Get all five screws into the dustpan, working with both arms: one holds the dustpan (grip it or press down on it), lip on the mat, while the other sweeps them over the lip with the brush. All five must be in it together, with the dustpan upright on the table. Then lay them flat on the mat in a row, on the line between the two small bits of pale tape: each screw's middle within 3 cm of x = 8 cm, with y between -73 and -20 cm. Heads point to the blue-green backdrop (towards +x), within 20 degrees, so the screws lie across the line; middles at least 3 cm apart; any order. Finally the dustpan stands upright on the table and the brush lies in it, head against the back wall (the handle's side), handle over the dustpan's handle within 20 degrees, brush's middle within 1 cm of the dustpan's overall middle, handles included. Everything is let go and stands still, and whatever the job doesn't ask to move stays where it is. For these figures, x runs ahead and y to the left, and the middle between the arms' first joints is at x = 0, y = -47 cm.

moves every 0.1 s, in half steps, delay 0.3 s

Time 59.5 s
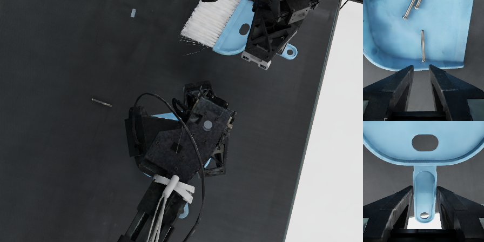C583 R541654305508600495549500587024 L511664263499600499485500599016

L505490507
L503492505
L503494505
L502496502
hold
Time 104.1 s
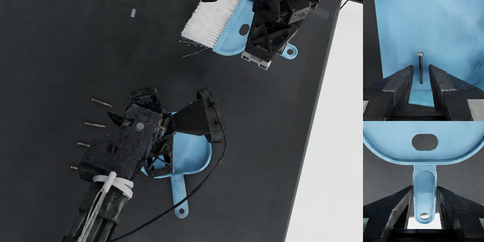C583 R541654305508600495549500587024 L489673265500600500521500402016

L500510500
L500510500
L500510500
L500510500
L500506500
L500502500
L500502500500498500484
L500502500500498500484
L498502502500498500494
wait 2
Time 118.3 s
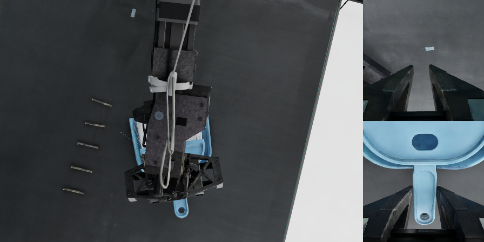C583 R500665240504598480599499516024 L427644196500600500528500596016

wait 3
R503502496
R505502493
R505502495
R504500499
R504500501500500500518
R504500501500500500518
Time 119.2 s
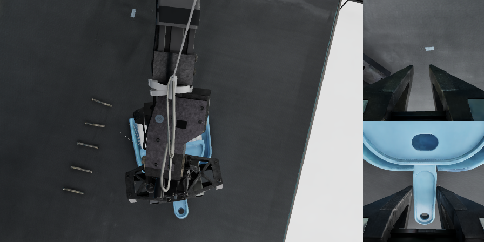C583 R500666239504598481599500516024 L427644196500600500528500596016

R504500501500500500516
hold
hold
hold
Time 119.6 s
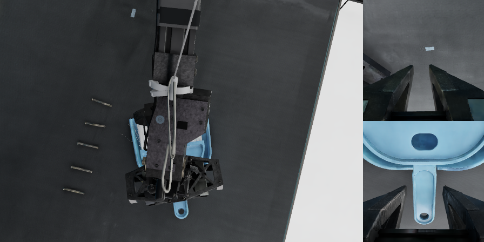C583 R500666239503598480599500516039 L427644196500600500528500596016

hold
R500484502
R502470502
R501442508
R498416510
R495404519
R493408529
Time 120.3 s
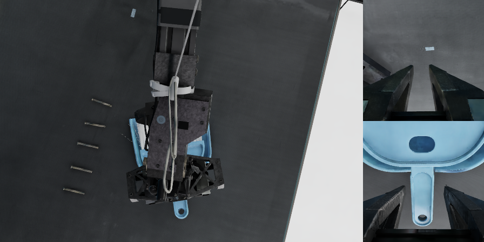C583 R500665240504598482599499515041 L427644196500600500528500596016

R492438523
R491470517
R491490509
R489492508
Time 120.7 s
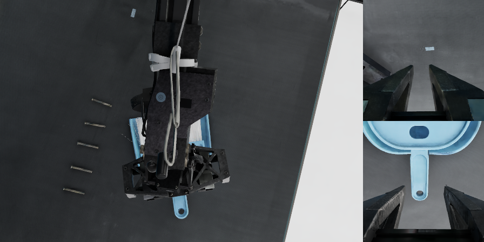C583 R501652243504598481599499516041 L427644196500600500528500596016

R491492507
R491492507
R491492505
R495496503
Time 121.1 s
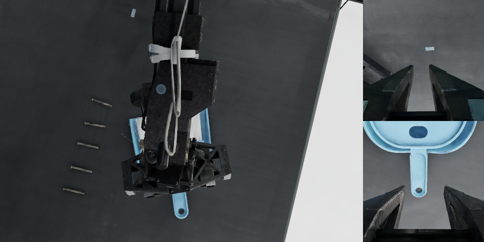C583 R501650243504598481599499516041 L427644196500600500528500596016

hold
hold
hold
hold
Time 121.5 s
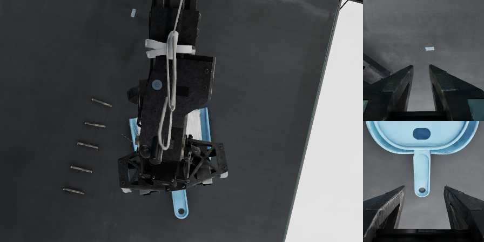C583 R500649244504598480599500515041 L427644196500600500528500596016

hold
hold
hold
hold
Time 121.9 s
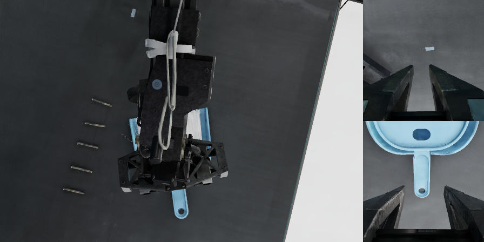C583 R500650244504598481599499515041 L427644196500600500528500596016

hold
hold
hold
hold
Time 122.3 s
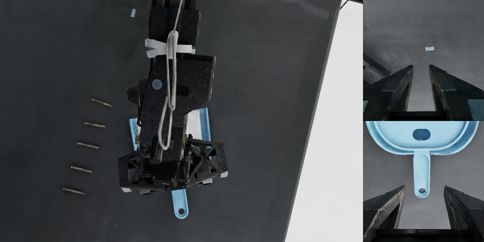C583 R500650244504598481599499515041 L427644196500600500528500596016

hold
hold
hold
hold
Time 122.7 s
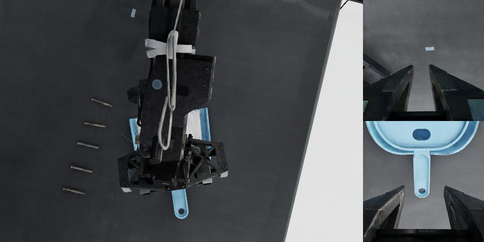C583 R500650244504598481599500515041 L427644196500600500528500596016

done
